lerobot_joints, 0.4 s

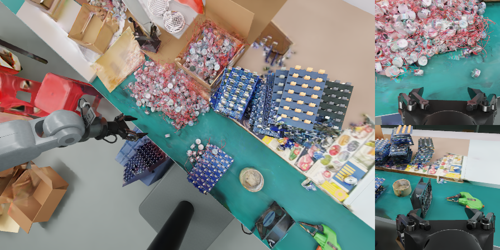R joints 42 -62 -107 139 41 -20 -17, 290 -322 212, 77 23 -59, 28 -96 -2, 89. L joints 121 8 -50 -100 -97 30 -2, 382 416 76, 32 -19 -93, -14 -98 15, 89. Camera 559 113 719, -7 22 -97, 63 -75 -21
{"right_j1.pos": 42.4, "right_j2.pos": -61.8, "right_j3.pos": -106.5, "right_j4.pos": 139.1, "right_j5.pos": 41.1, "right_j6.pos": -20.2, "right_j7.pos": -17.5, "right_grip.pos": 100, "left_j1.pos": 120.9, "left_j2.pos": 7.9, "left_j3.pos": -50.4, "left_j4.pos": -100.1, "left_j5.pos": -97.1, "left_j6.pos": 29.8, "left_j7.pos": -1.9, "left_grip.pos": 100}

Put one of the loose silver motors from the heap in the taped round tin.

{"right_j1.pos": 42.4, "right_j2.pos": -61.8, "right_j3.pos": -106.5, "right_j4.pos": 139.1, "right_j5.pos": 41.1, "right_j6.pos": -20.2, "right_j7.pos": -17.5, "right_grip.pos": 100, "left_j1.pos": 122.3, "left_j2.pos": 21.2, "left_j3.pos": -47.4, "left_j4.pos": -93.4, "left_j5.pos": -109.2, "left_j6.pos": 29.9, "left_j7.pos": -7.8, "left_grip.pos": 100}
